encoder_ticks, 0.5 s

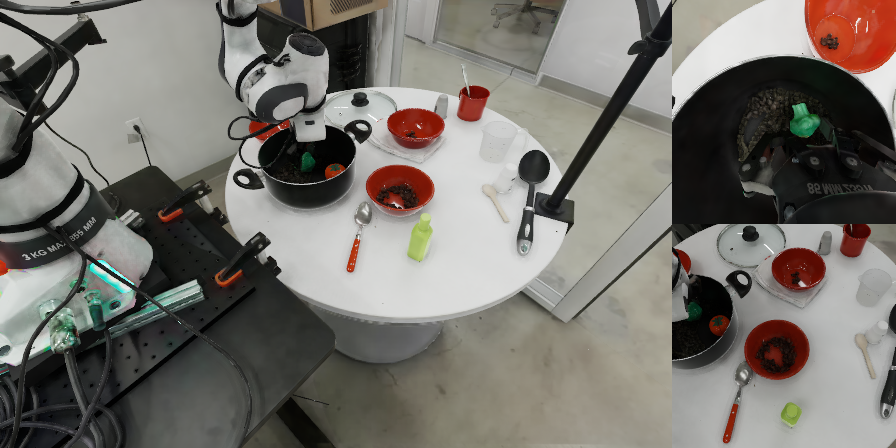R joints -13 52 20 -127 8 182 71, 505 127 44, 8 28 -96, 98 18 13, 56. Camera 54 -466 614, 45 48 -75, 70 -72 -4
1901,2637,2279,601,2135,4116,2857,56

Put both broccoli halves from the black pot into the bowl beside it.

1817,2405,2352,479,2160,3997,2874,16
